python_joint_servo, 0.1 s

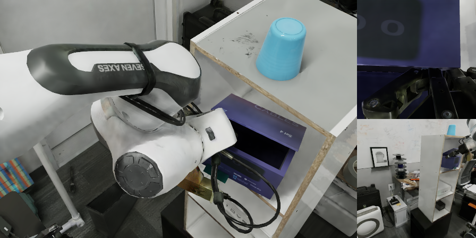R joints 38 -11 -42 -138 103 167 -122, 592 -54 129, 78 25 -57, -30 95 1, 6. Camera 197 -353 745, 43 46 -78, 73 -68 0
arm.servo_j([0.659, -0.198, -0.731, -2.416, 1.794, 2.910, -2.125])
arm.gripper.move(0.006)

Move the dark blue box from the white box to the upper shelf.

arm.servo_j([0.666, -0.002, -0.754, -2.280, 1.863, 2.816, -2.102])
arm.gripper.move(0.000)
